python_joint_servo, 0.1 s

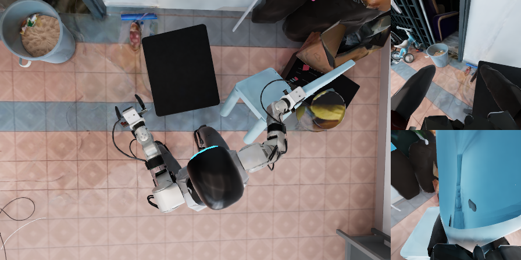R joints 8 -37 -13 32 59 -7 -45, 71 -513 705, 1 -91 -42, -95 -13 27, 28. L joints -11 0 2 8 -1 11 4, 331 172 718, 92 9 -39, 8 -100 -2, 82. Camera 214 33 1801, -8 -6 -99, -41 -91 9
right.servo_j([0.136, -0.647, -0.235, 0.560, 1.036, -0.122, -0.793])
right.gripper.move(0.028)
left.servo_j([-0.188, -0.007, 0.042, 0.139, -0.011, 0.185, 0.070])
left.gripper.move(0.082)

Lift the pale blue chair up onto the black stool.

right.servo_j([0.146, -0.774, -0.305, 0.479, 1.044, -0.110, -0.871])
right.gripper.move(0.018)
